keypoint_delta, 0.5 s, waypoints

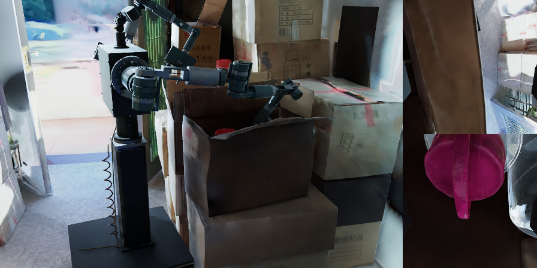R 264 585 1707, -41 84 37, -46 16 -87, 80. L -166 398 1974, -49 83 -28, -85 -52 -6, 80. Camera 1468, 0 34 94, 100 0 0

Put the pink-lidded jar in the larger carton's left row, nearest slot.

R486533514500502489507497514 L500500500500500500500500500
